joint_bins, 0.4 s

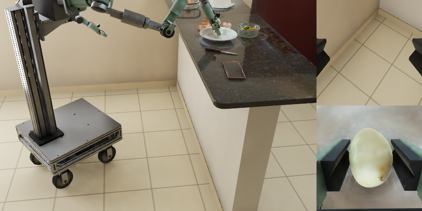R joints 143 -50 -65 -75 -2 115 22, 686 -766 37, 29 -41 -86, -81 -58 0, 41. L joints 78 99 -93 -82 10 46 -18, 674 441 -321, 73 -2 -69, 0 -100 3, 75. Torso joints 672. Base. Head -48 26. Camera -945 -1965 789, 58 61 -54, 73 -69 0

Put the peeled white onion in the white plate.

122 126 130 126 130 125 129 198 128 128 128 128 128 128 128 255 128 128 128 128 128 128
